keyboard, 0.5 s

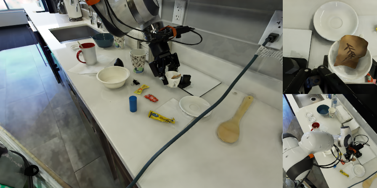R 123 312 466, 38 80 -46, -75 -2 -66, 61. Camera 393, 0 64 77, 100 0 0

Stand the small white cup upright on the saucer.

> d6 f6 s3 x40
